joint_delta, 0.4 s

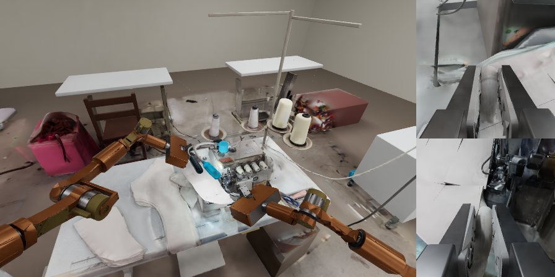R joints 132 -70 -126 -102 23 51 26, 597 -99 130, 68 55 -49, 63 -78 0, 8. L joints 14 98 -94 -21 -59 66 76, 803 47 134, 11 -83 -54, -99 -14 1, 8. Base. Camera 113 0 743, 81 0 -58, 0 -100 0

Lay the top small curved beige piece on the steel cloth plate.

R498500500502499505500515 L496500496509498498511515 B500500500
